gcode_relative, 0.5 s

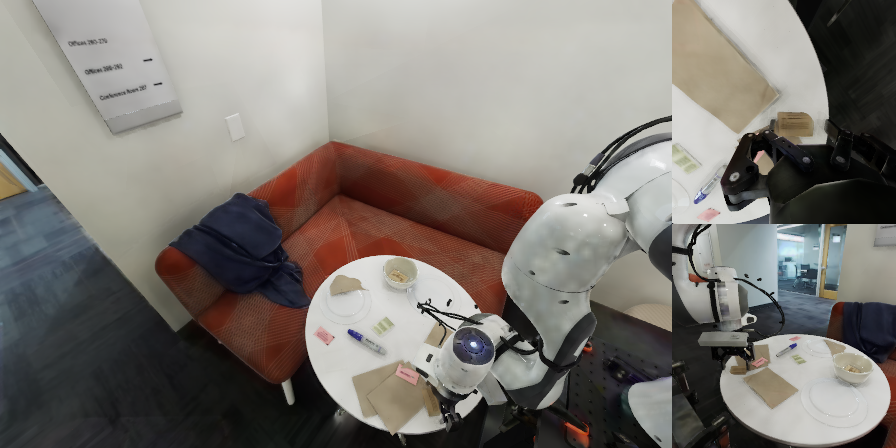R 391 179 12, -1 -1 -100, -67 74 0, 86. Camera 455 499 867, 45 -60 -66, -82 -57 -4

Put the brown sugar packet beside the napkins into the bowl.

G91 G1 X0.0 Y-0.2 Z-0.1 A-0.4 B0.1 C0.2 S86.3
